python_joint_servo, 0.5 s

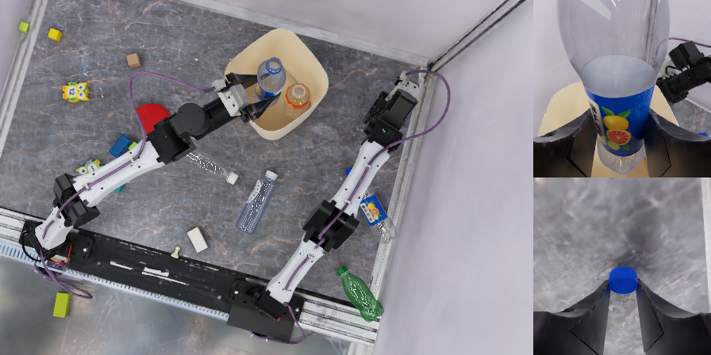R joints -17 151 140 -48 -3 -2, 573 -468 31, 51 -9 -86, -23 -97 -4, 29. L joints -43 133 129 9 1 2, 504 -172 337, 71 -70 8, -70 -72 -2, 45. Camera 245 -237 1382, 6 2 -100, 27 -96 0
right.servo_j([-0.297, 2.630, 2.440, -0.845, -0.049, -0.030])
right.gripper.move(0.029)
left.servo_j([-0.759, 2.322, 2.245, 0.160, 0.019, 0.029])
left.gripper.move(0.045)

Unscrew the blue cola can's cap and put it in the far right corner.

right.servo_j([-0.281, 2.647, 2.420, -0.781, 0.012, -0.007])
right.gripper.move(0.048)
left.servo_j([-0.747, 2.316, 2.177, 0.222, 0.031, 0.036])
left.gripper.move(0.082)
